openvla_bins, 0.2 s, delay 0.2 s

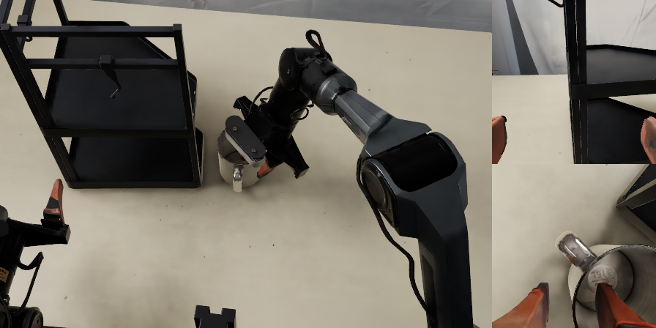R 16 -2 1030, -30 60 74, -61 -72 34, 36. L -316 32 854, 6 -78 62, 100 9 2, 99. Camera 944, 0 -53 -85

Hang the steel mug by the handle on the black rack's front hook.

128 129 128 128 128 128 94 128 128 128 128 128 128 255
